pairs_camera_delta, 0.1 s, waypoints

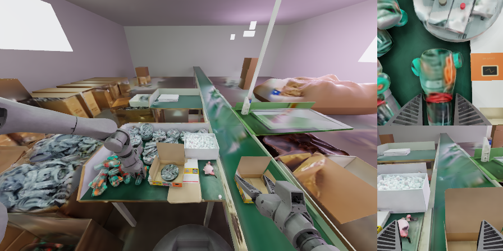R 280 236 493, -1 -16 99, 100 3 1, 119. L -302 318 676, 0 77 63, 100 4 -4, 46. Base. Camera 653, 0 -84 -54

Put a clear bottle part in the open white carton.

R: position x=+0 y=+0 z=+0 | L: position x=+0 y=+0 z=+0 rotation rx=-0.1 ry=-0.1 rz=-0.7 grip=-5 | base forward=+0 left=+0 turn_left=+0.0
